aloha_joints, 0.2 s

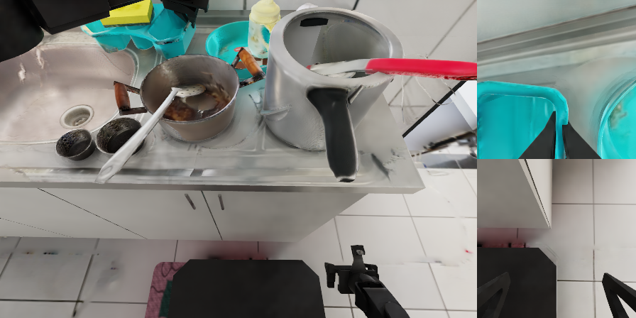R joints 25 11 -4 -69 -9 8 14, 265 -306 -421, 50 0 -86, 0 -100 0, 99. L joints 86 -17 -93 57 81 31 -68, 776 144 62, 37 9 -92, -16 -97 -16, 4. Torso joints 81. Base. Camera 219 24 345, 50 1 -86, 1 -100 -1
[1.493, -0.295, -1.620, 0.993, 1.421, 0.545, -1.188, 0.04, 0.442, 0.197, -0.070, -1.196, -0.161, 0.136, 0.245, 0.99, 0.081, 0.000, 0.000, 0.000]

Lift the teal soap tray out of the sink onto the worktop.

[1.472, -0.281, -1.621, 0.964, 1.427, 0.541, -1.180, 0.00, 0.442, 0.197, -0.070, -1.196, -0.161, 0.136, 0.245, 0.98, 0.081, 0.000, 0.000, 0.000]
